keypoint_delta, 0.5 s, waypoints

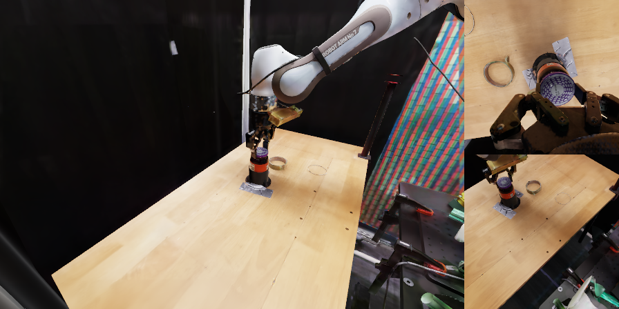R 101 343 619, 0 100 1, -72 1 -70, 64. Camera 477, 0 50 87, 100 1 0

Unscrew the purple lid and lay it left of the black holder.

R500483503445500481555499511
